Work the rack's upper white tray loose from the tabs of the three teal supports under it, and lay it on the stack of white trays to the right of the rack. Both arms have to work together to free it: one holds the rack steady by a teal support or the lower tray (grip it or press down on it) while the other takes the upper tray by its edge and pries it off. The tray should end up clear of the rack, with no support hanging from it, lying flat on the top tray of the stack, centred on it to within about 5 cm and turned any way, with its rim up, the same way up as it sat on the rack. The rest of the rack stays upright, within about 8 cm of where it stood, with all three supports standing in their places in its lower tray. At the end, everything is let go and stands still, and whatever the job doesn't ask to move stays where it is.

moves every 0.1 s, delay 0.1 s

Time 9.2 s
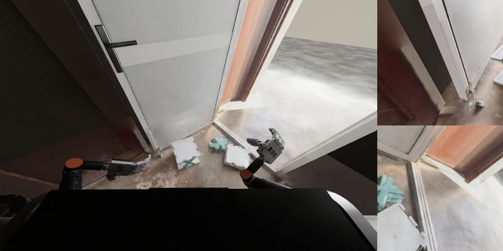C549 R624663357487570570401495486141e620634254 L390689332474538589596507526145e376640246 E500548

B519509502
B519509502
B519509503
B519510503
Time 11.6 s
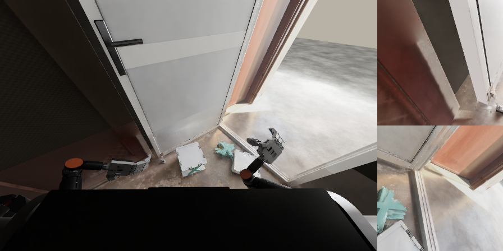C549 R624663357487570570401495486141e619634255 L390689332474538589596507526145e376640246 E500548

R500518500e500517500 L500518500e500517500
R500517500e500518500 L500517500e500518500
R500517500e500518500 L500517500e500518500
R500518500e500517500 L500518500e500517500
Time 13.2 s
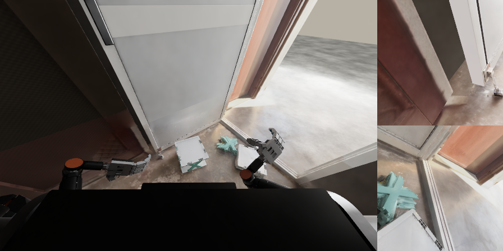C549 R624663357487570570401495486141e619634255 L390689332474538589596507526145e376639246 E500548

R500518500e500517500 L500518500e500517500
R500518500e500517500 L500518500e500517500
R500518500e500518500 L500518500e500518500
R500518500e500518500 L500518500e500518500
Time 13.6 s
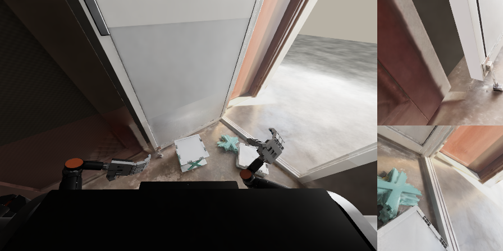C549 R624663357487570570401495486141e619634255 L390689332474538589596507526145e376639246 E500548

R500517500e500517500 L500517500e500517500
R500511500e500511500 L500511500e500511500
R500506500e500506500 L500506500e500506500
R500503500e500504500 L500503500e500504500
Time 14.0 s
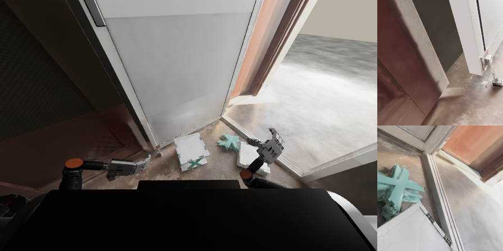C549 R624663357487570570401495486141e619635255 L390690332474538589596507526145e376640246 E500548

R500503500e501505500 L500502500e500505500
R500503500e502506500 L501503500e500506500
R500503500e501505500 L500504500e500505500
R499503500e500504500 L500503500e500504500
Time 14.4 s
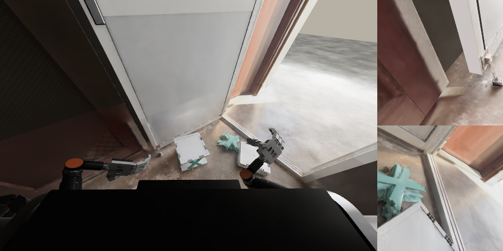C549 R624663357487570570401495486141e619634255 L390690332474538589596507526145e376640246 E500548

R499503500e501505500 L500503500e500505500
R500503500e502506500 L500503500e499506500
R501503500e501504500 L500503500e500504500
R500503500e500503500 L500502500e500503500
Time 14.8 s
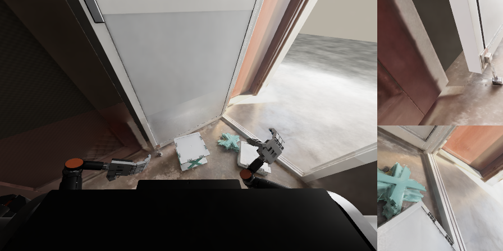C549 R624663357487570570401495486141e619634255 L390690332474538589596507526144e376640246 E500548

R500503500e500504500 L500503500e500504500
R500503500e501505500 L500503500e500505500
R500503500e502506500 L500503500e499506500
R500504500e500505500 L500504500e500505500
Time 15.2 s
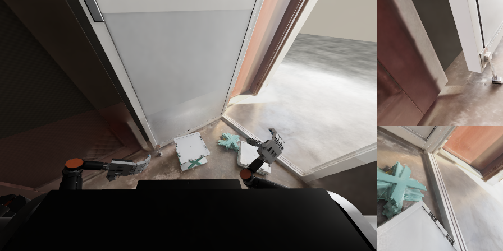C549 R624663357487570570401495486141e619634255 L390690332474538589596507526145e376640246 E500548

R500503500e500504500 L500503500e500504500
R500503500e501505500 L500503500e499505500
R499503500e502506500 L500503500e499506500
R500502500e501503500 L500503500e500503500
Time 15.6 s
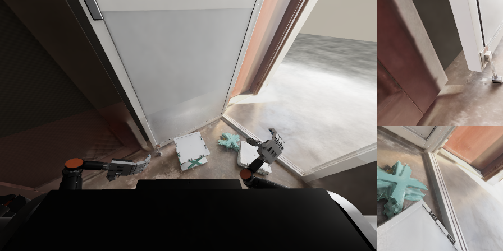C549 R623663357487570570401495486141e619634255 L390690332474538589596507526144e376639246 E500548

Re501502500 Le500502500
Re500502500 Le500502500
Re500502500 Le500502500
Re500502500 Le500502500
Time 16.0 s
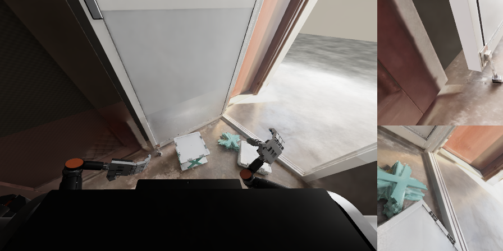C549 R624663357487570570401495486141e620634255 L390690332474538589596507526144e376640246 E500548

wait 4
R498504504498499502500 L505501500501501500500
R496507508497497504500 L510502500501502501500
R492513513495495508491 L519504499502505502500
R489518518492493511491 L527506499503507503500
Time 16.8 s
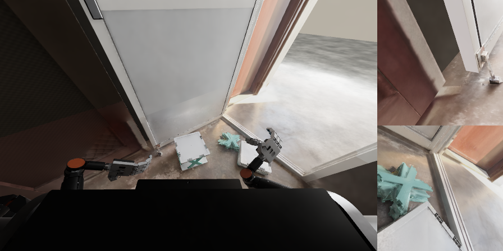C549 R620668362475573564403484480131e621634256 L397691332478535591598508520144e379640245 E500548

R482521521489491514492 L536508498503509503500
R475525522486489517492 L543509498504510504500
R469525519486488519489 L546509498505511504500
R466524516486488519490 L547510497505512504500
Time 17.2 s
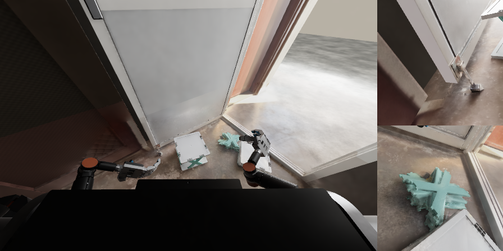C549 R610678370449574543414458471115e624633258 L413694331490528595599513507144e384640244 E500548

R462523510485487519489 L547510497505512505500
R459521506485487519491 L547510498505512504500
R457518501486488520488 L546510498505511504500
R455516497486488520490 L546510498505511504500
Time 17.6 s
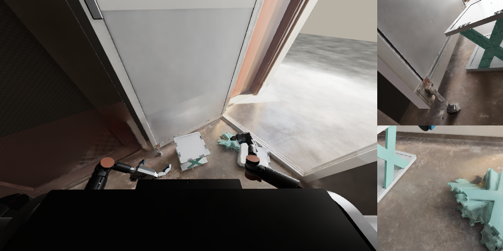C549 R591688372422562513438428470092e625631261 L433699330505520598597521490144e391639245 E500548

R456515492486488519490 L543509501504510503500
R457514489486489518491 L540508504504509503500
R459514486486489518491 L535506507503506503500
R460513485486489518492 L530505509502504502500
